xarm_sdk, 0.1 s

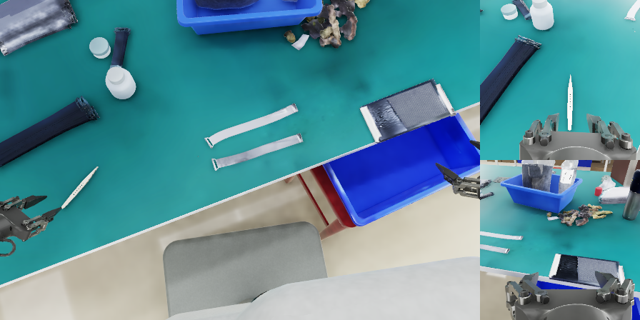R 300 -453 186, 75 31 -58, 40 -92 3, 89. L 347 416 80, 42 -41 -81, -70 -71 -1, 45. Camera 121 21 1040, 26 -4 -96, -15 -99 0
right.set_servo_cartesian([300.2, -453.3, 186.1, 177.3, -54.3, 25.7])
right.set_gripper_position(850)
left.set_servo_cartesian([346.5, 415.8, 80.4, -179.6, -36.1, -45.0])
left.set_gripper_position(425)

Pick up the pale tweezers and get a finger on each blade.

left.set_servo_cartesian([346.1, 419.6, 75.0, -180.1, -35.1, -45.7])
left.set_gripper_position(422)
